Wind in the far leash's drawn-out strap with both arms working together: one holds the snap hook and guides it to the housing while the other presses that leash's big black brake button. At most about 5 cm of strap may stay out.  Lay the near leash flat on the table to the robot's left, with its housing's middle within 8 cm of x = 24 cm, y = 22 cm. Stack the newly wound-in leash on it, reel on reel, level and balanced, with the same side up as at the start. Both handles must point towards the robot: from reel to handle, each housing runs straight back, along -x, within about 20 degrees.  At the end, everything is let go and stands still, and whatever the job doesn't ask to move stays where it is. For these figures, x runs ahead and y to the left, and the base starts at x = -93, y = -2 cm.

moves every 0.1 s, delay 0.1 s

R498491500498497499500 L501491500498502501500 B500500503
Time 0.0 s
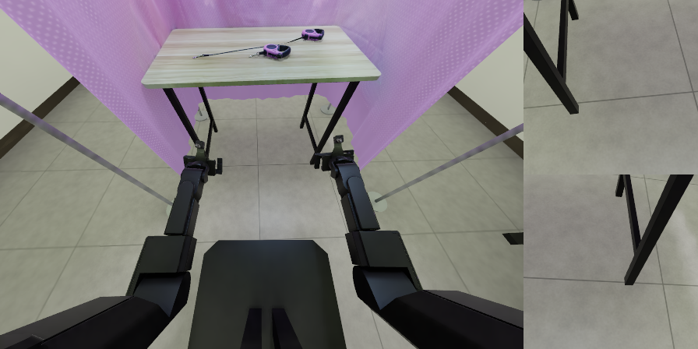C560 R577629352508553584599484501099e584606235 L443634349494556583599513499099e436607232

R495484499495493498500 L499481501496504502500
R495465502495489496500 L503461505496508503500
R495453505495486493500 L500448509496510505500
R492445507497485493500 L498439512498510505500
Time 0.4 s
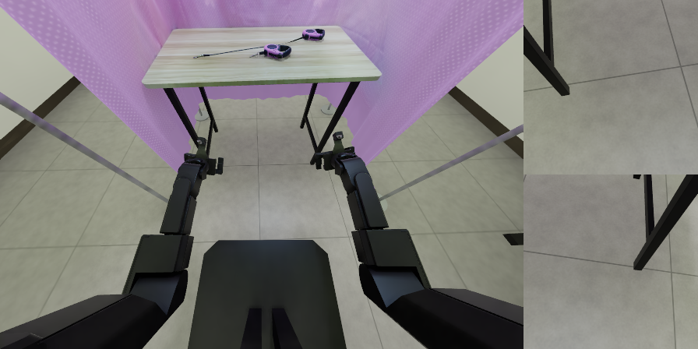C560 R575625351501563578597482514100e589604237 L446629348499566575599513489099e433606235

R491448505495484494500 L501442510497510505500
R491451504495484494500 L501445508496510505500
R493451504495485493500 L501446508496510505500
R492453503494485493500 L499445509496510506500
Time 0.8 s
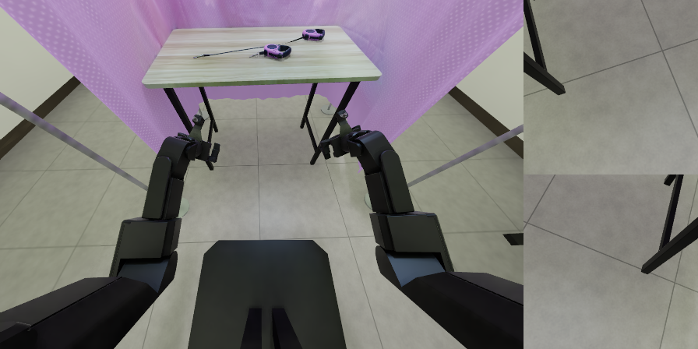C560 R572607352489571569590478538100e599597247 L448611349508574566595514473099e426602245

R491454503495485493500 L501447508495510505500
R493455504494486493500 L501448508496509505500
R493456503494485493500 L500450507496509505500e463461538
R493457506494485493500e529454538 L501452507495510505500e431430541
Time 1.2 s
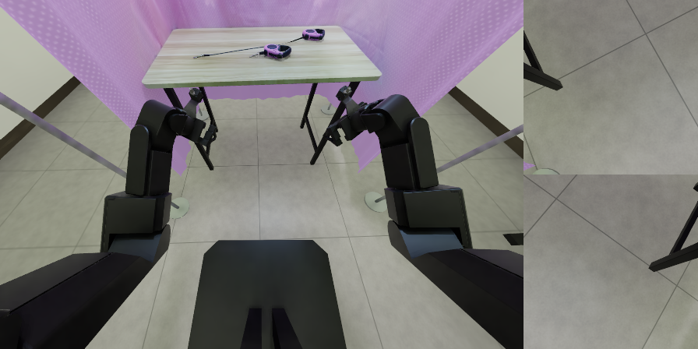C560 R567590352480580557577477559100e607587261 L452593351515582556589513457099e418592260

R495461507492486493500e541436538 L493453507494510510500
R501465507491487489500 L492454508494510511500
R500465509492487490500 L499457510494510508500e466414535
R494467510491486491500 L499462511493509508500e478416531
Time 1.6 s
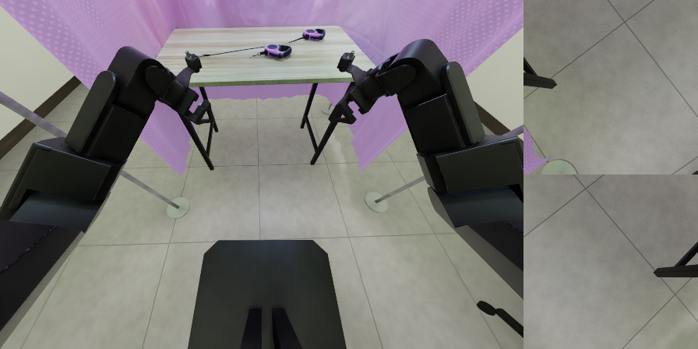C560 R563572354474587543560480577100e619563276 L455575352519588543580512441099e397563276

R498467513491487491500e509419532 L492461514493507508500
R499467516492487491500 L494462516492507507500
R501468518492488490500 L497464517492507506500e504426521
R496470518490489492500e480424527 L493462519493506507500
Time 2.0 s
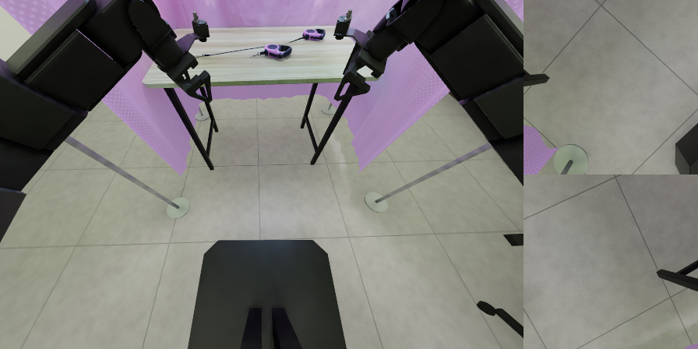C560 R559559357474592529541483590100e622536288 L459561355520593530569508429099e394536287

R493469521491489491500e468422526 L492462520493505507500
R493468522492488490500 L497464521492505505500
R492468522492488491500 L503464520492507506500e534428515
R497475520493492492500 L500468519494505505500e533439510
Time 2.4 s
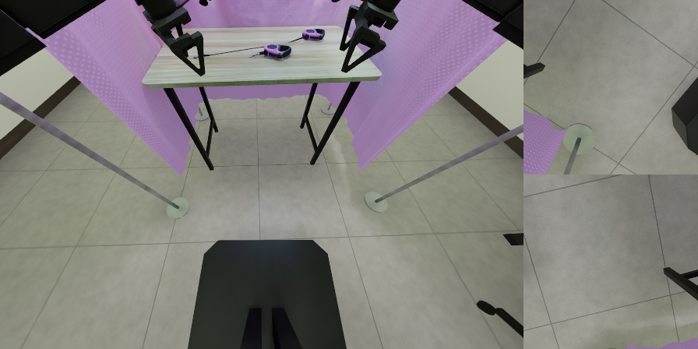C560 R554543362477597508516495599100e609503298 L461545360516598513557501418099e400507294

R502479519496496491500e444450512 L494474518497502505500
R506492512498499494500 L494488511
R507499509501502495500 L495498506e506491500
R503502502 L497499501
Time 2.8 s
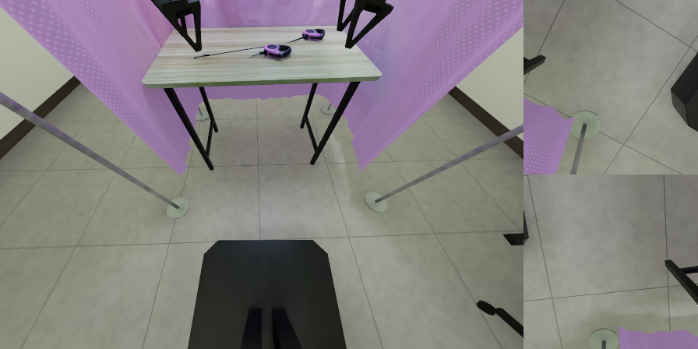C560 R552536367484599501507500600100e592486303 L461538365512599507553500415099e410491297

R503502501 L497496501
R502502500 L499495501
R502502500 L499496501
R502502500 L499496501
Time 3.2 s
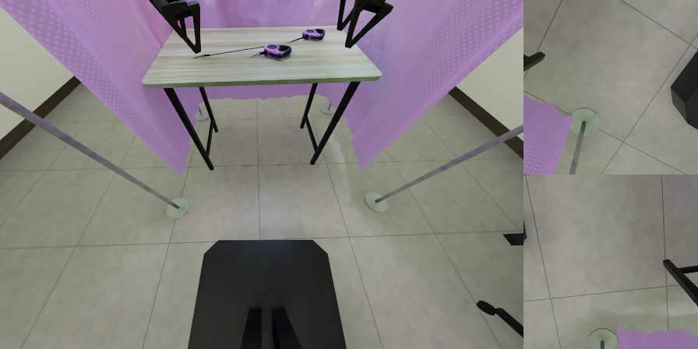C560 R553536368484599502508499600100e592486303 L460538365511599507553500415099e410490297

R501502500 L499497501
R501502500
hold
hold
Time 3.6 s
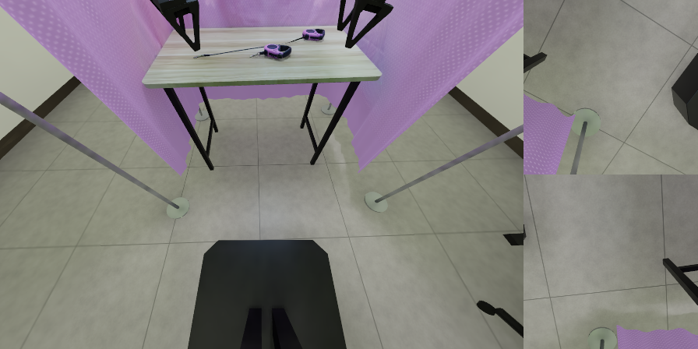C560 R553536368485599502508499600100e592486303 L460537365512599507553500415099e410490297

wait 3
B505499500
B510498500
B515497501
B518496501
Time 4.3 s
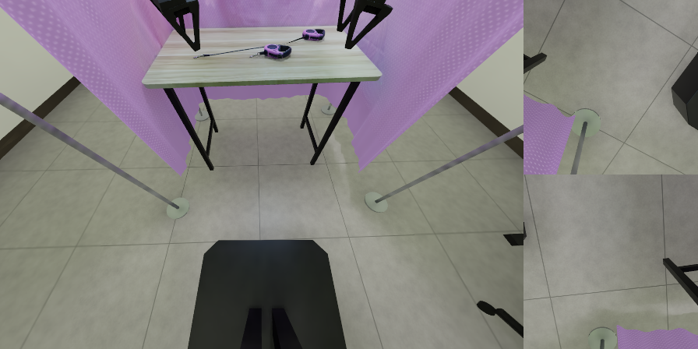C560 R553536368485599502508499600100e592486303 L460537366512599507553500415099e410490297

B520496501
B520495501
B520495501
B519495501
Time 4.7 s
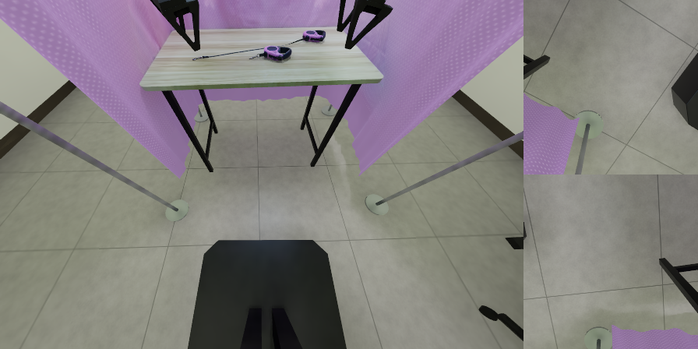C560 R552535366485599502507499600100e591485301 L459536363512599507553500415099e410489294

B519495502
B519496502
B519496502
B520496501
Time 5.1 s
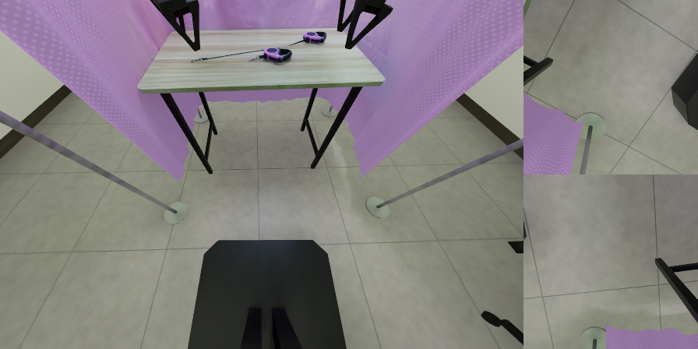C560 R550535368485599502507499600100e590485303 L458536364512599507554500416099e409488295

B520495501
B520495501
B520495501
B520495501
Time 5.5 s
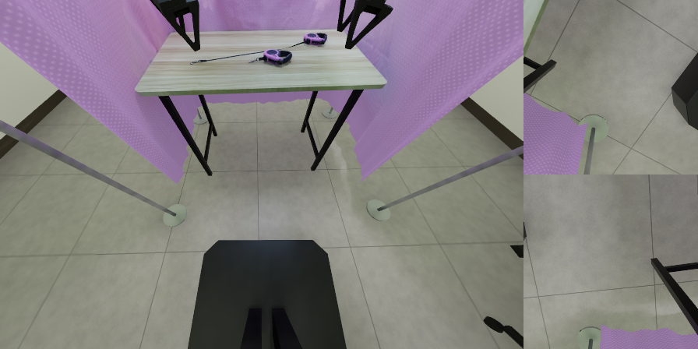C560 R546533369485599502507499600100e586484304 L453534366512599507554500416099e404487296

B519495502
B519495502
B519496502
B519496501
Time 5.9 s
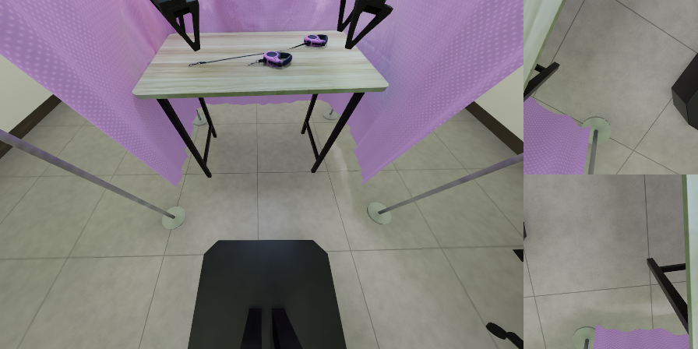C560 R546538368485599502506499600100e586488304 L453539364511599508555500416099e405492295

B520496501
B520495501
B520495501
B520495502
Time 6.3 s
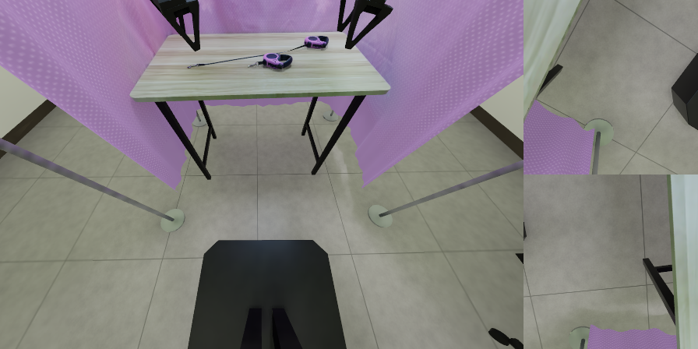C560 R550534368485599502507499600100e589484304 L457535365512599507554500416099e408487296

B520495502
B519495501
B519495501
B519496501
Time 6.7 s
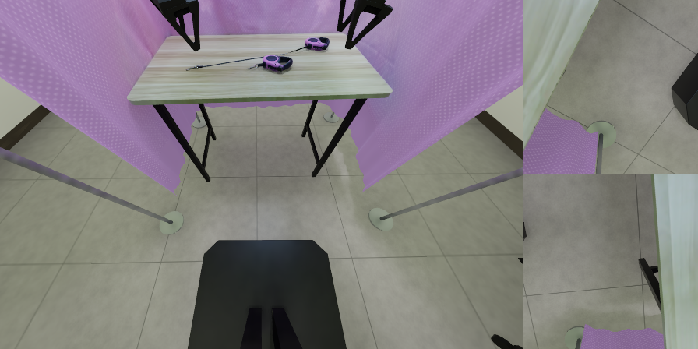C560 R549532365485599502508499600100e588482300 L456533363512599507553500415099e407486294

B519496501
B520496502
B520495502
B520495502
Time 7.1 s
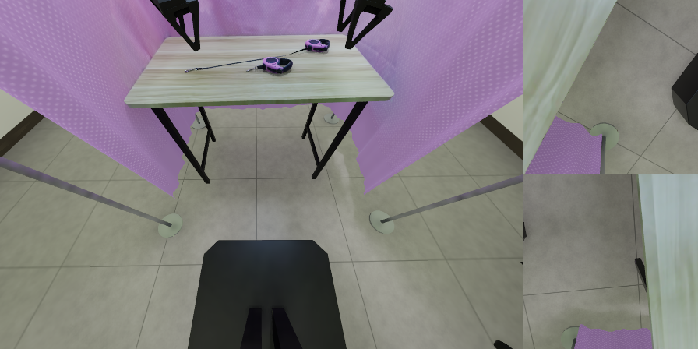C559 R551536367485599502507499600100e590486302 L458537364512599507554500416099e408490296

B520495501
B520495501
B519495501
B519495501
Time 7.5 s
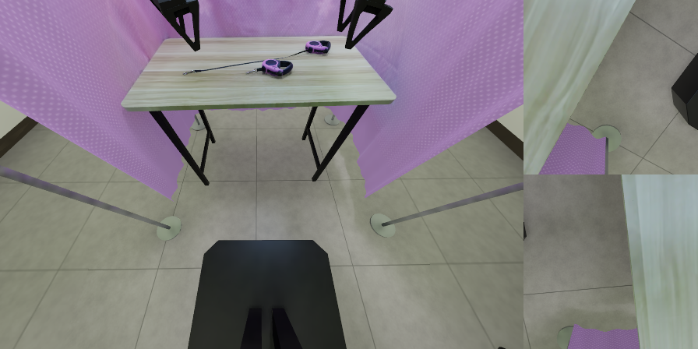C559 R549536372485599502507499600100e589486307 L456537368512599507554500416099e407490299

B519495502
B519496502
B520496502
B520496501
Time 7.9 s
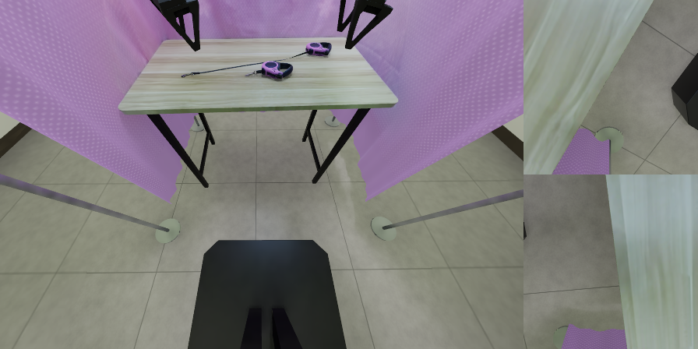C560 R549538370485599502507499600100e588488306 L456539367512599507554500416099e407492298

B520495501
B520495501
B519495501
B519495502
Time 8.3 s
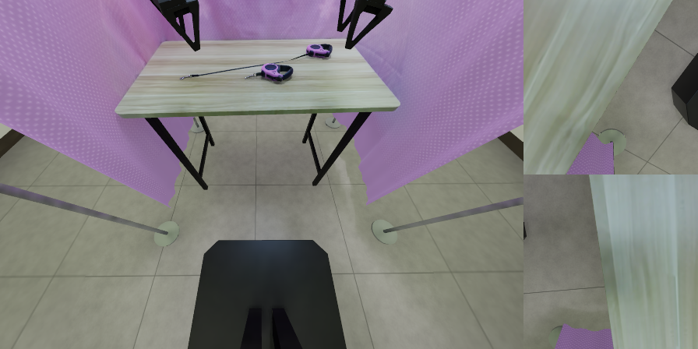C560 R555537365485599502508499600100e594487299 L462538362512599507553500415099e412490294

B519495502
B519495501
B520496501
B520496501
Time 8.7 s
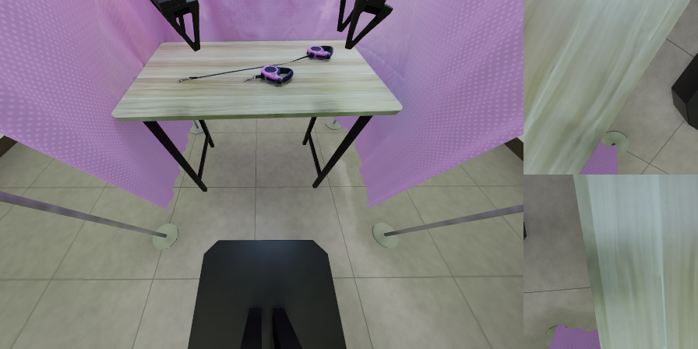C560 R548542369485599502506499600100e588492305 L455543364511599508555500416099e407495295

B520496501
B520495502
B520495502
B519495502
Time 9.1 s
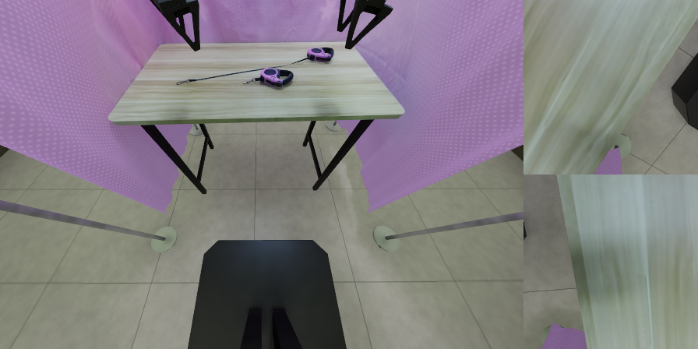C560 R549536369485599502507499600100e588486304 L456537366512599507553500415099e406489297

B519495501
B519495501
B519495501
B520495501
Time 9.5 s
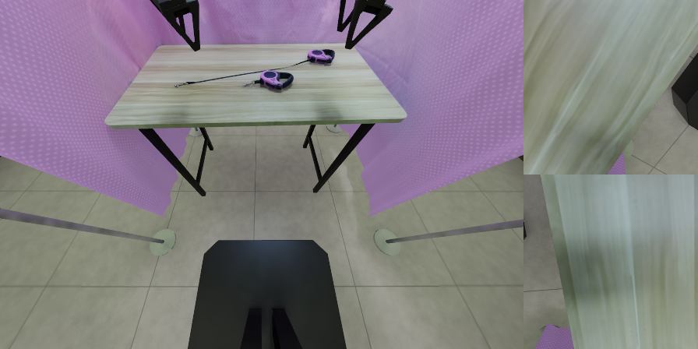C560 R550538362485599502509499600100e589488297 L457539361512599507552500415099e407492293

B520496501
B520496501
B520496502
B519495502
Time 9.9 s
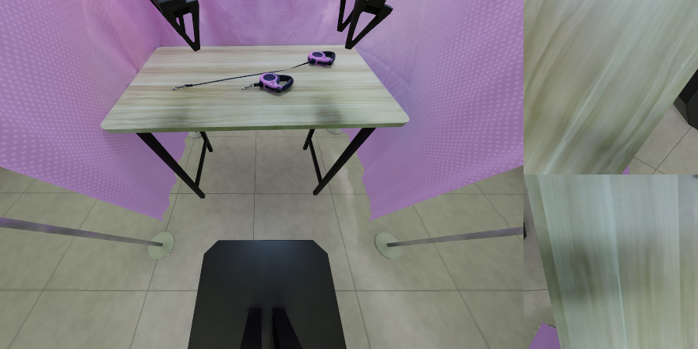C560 R552538372485599502508499600100e591488307 L459539370512599507553500415099e409492301

B519495502
B519495501
B519495501
B520495501
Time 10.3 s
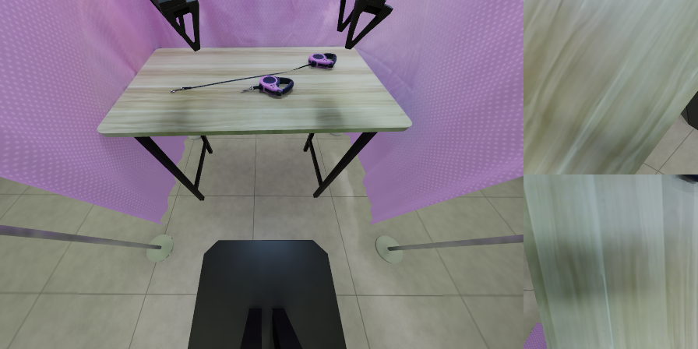C560 R553535366485599502508499600100e592485301 L460536364512599507553500415099e411489295

B520495501
B520496502
B520496502
B520496501
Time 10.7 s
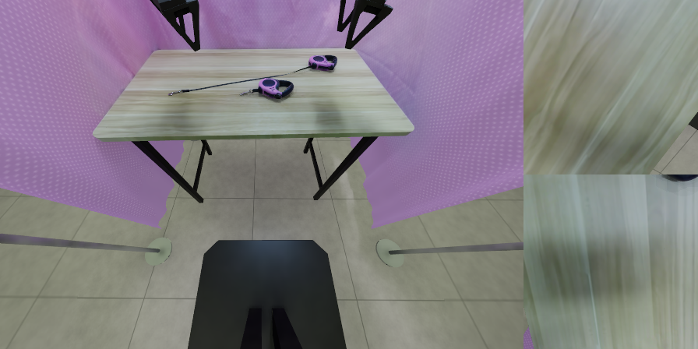C560 R549537367485599502506499600100e589487302 L456538363512599508554500416099e407491294

B519495501
B519495501
B519495501
B519495502
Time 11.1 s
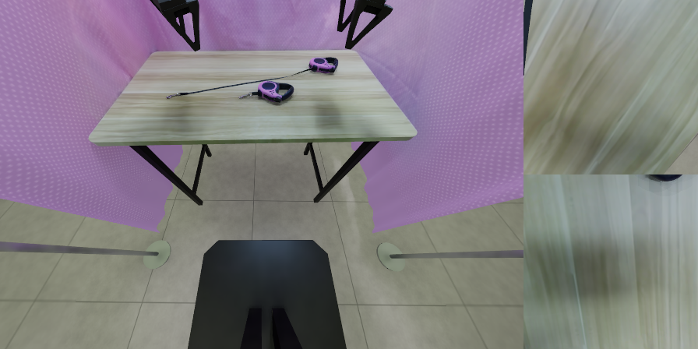C560 R549536368485599502507499600100e589486303 L456537365512599507554500416099e407489296

B520495502
B520495501
B520495501
B520496501
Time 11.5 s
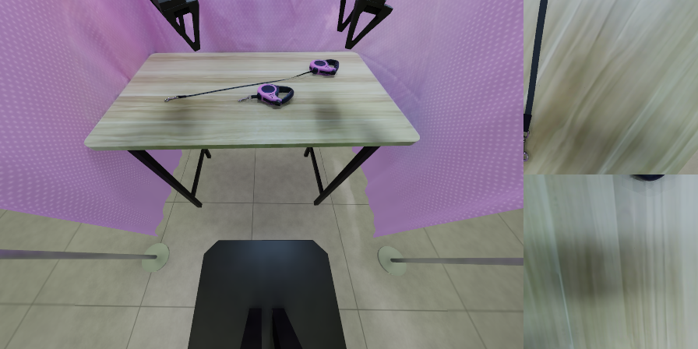C560 R550538365485599502508499600100e588488300 L457538363512599507553500415099e407491294

B519496502
B519496502
B519495501
B519495501
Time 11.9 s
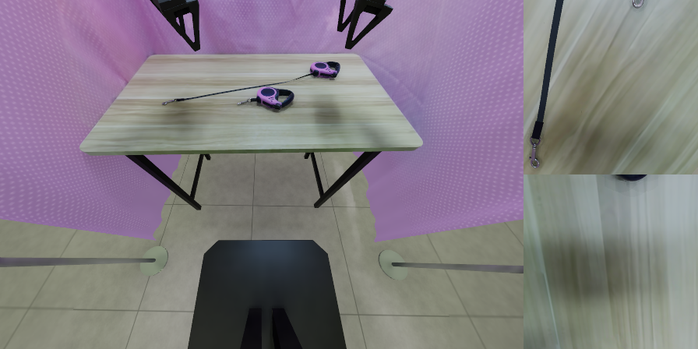C560 R551538366485599502507499600100e590488301 L458539363512599507554500416099e408492294

B520495502
B520495501
B520495501
B520495502
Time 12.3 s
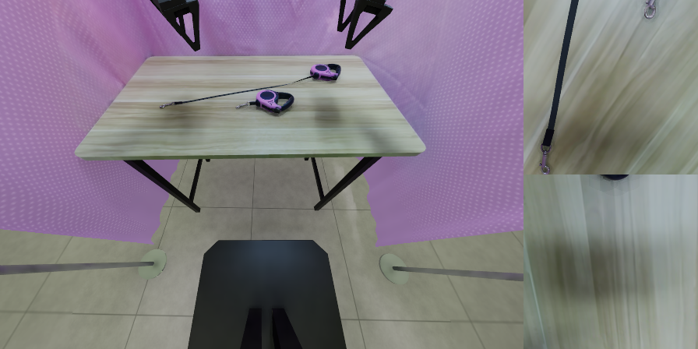C560 R552536366485599502508499600100e591486301 L459537364512599507553500415099e409490295

B519495501
B519496501
B519496502
B519496502
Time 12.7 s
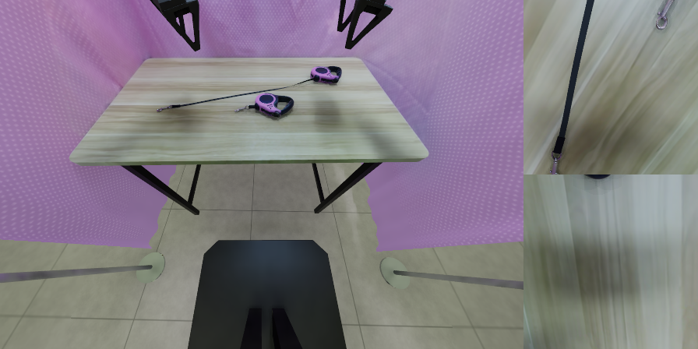C560 R553534367485599502506499600100e593484302 L460535363512599508554500416099e411488294

B520495501
B520495501
B520495501
B520495501
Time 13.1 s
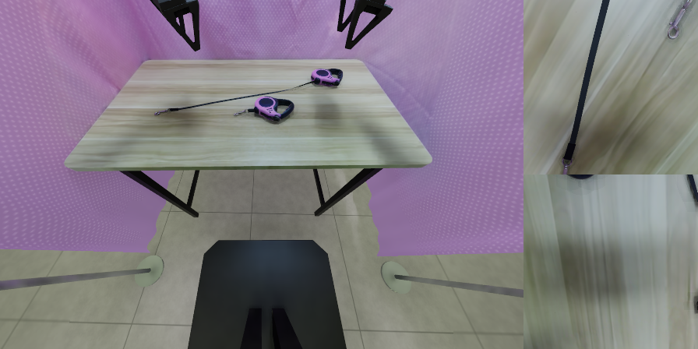C560 R550537368485599502507499600100e589487303 L457538365512599507553500415099e408490297

B519495502
B519495502
B519495502
B519496501
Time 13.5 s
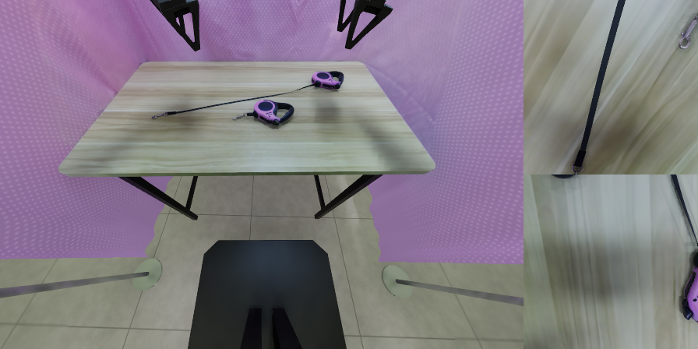C560 R548530366485599502507499600100e587480301 L455531363512599507554500416099e406484294

B520496501
B520496501
B520495501
B520495502
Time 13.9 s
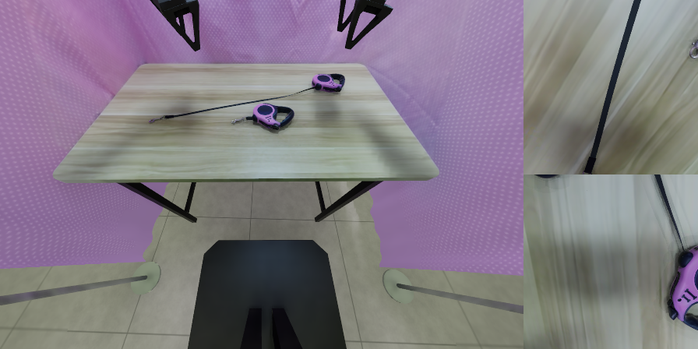C559 R550531367485599502507499600100e589481303 L457532364512599507554500416099e408485295

B519495502
B519495501
B519495501
B519495501
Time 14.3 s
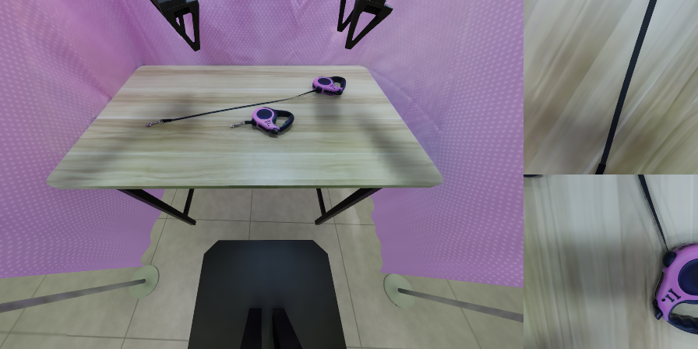C560 R550536367485599502507499600100e589486303 L457537364512599507553500416099e407489296

B519495501
B520496502
B520496502
B520496501
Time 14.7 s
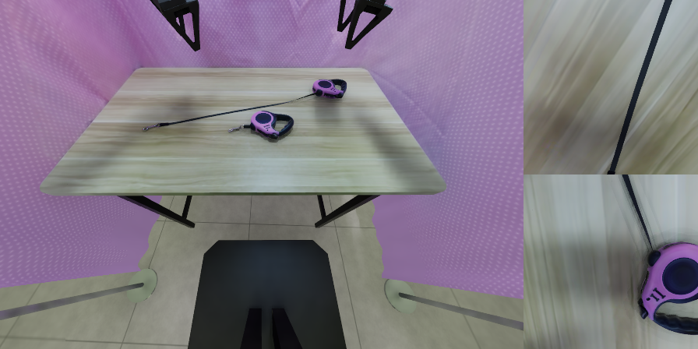C560 R548538369485599502506499600100e588488305 L455538365511599508555500416099e407491295

B520495501
B519495501
B519495502
B519495502
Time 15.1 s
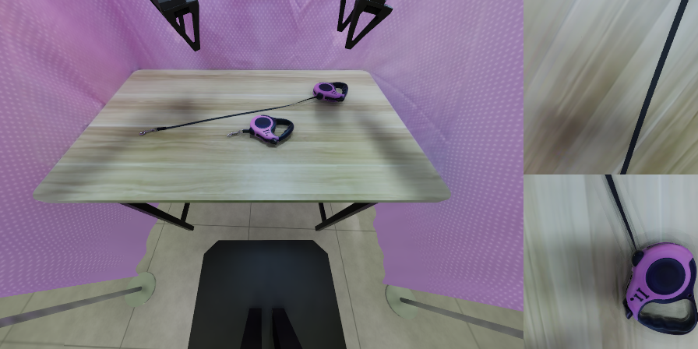C561 R552540366485599502508499600100e591490301 L459541363512599507553500415099e410494295

B519495501
B520495501
B520495501
B520496502
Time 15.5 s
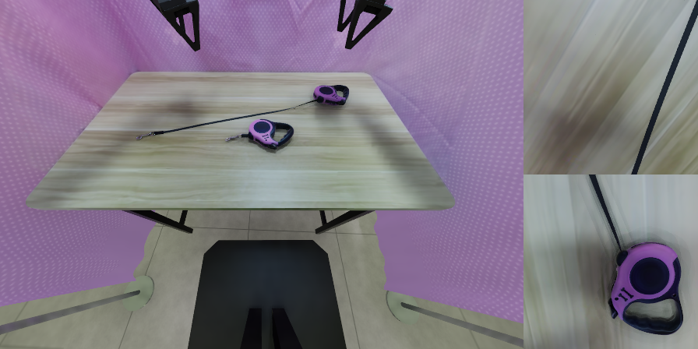C560 R551537364485599502508499600100e590487299 L458538361512599507553500415099e408491293

B520496502
B519496501
B519495501
B514496501
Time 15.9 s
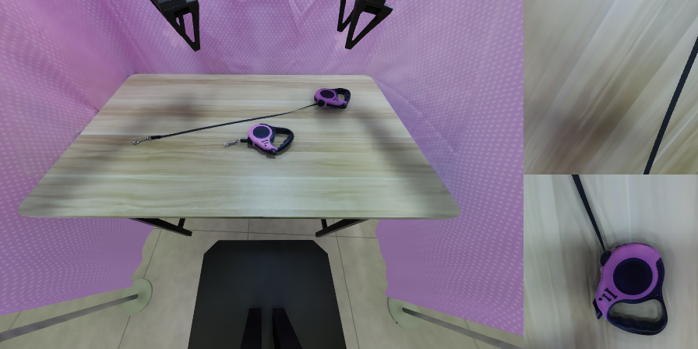C560 R550535366485599502507499600100e589485301 L457536363512599507553500415099e408488295

B510497501
B505498500
hold
hold
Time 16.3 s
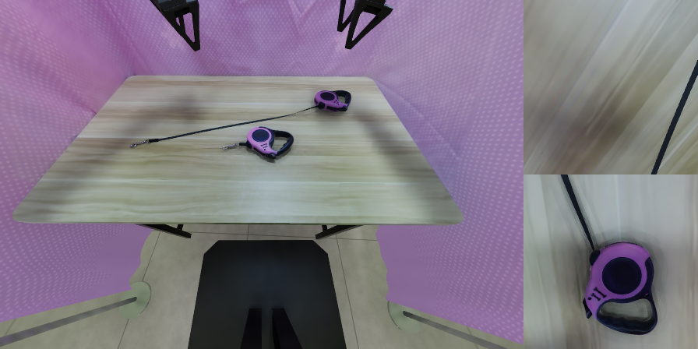C560 R551537366485599502507499600100e590487302 L458538363512599507554500416099e408490294

hold
R503505500500499499500 L491507492498500503494
R506510501500498498500 L483513485497500505494
R508515501499498498500 L478518478496500507485
R509516501499498498500e493497502 L473519476495500508489e487489486
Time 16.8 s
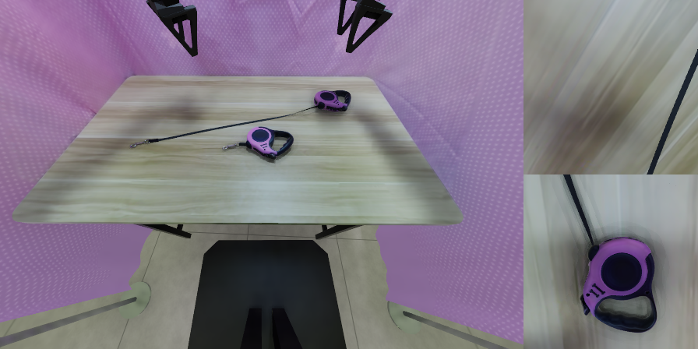C560 R552539366487599501504499600100e590488302 L455541360508600505553500415090e407490293

R510515502500498498500e491494501 L473517475495501508495e489486485
R514507503501500494500 L483507483498501506500
R505500503502499498500 L483510483497501505489
R504504502502497497500 L480514479496501506489
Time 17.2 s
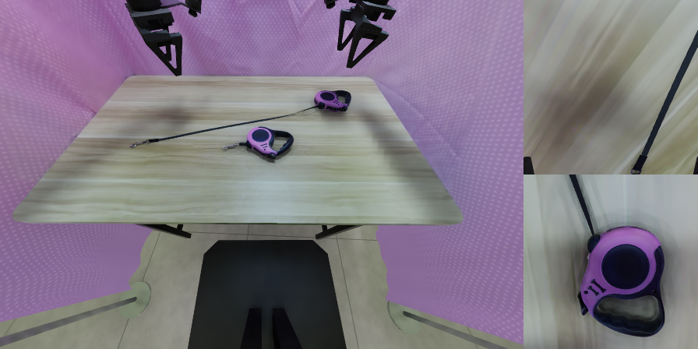C560 R556547366489599499503501600100e589489303 L446547353498600498554500416079e403487289

R505509502501497498500e495500502 L474517476496500507494e492488487
R503506502e494499502 L482511482497500505500e498484490
R508509502500498496500 L482507482497501507489
R506510502500497497500 L481512480496501506489
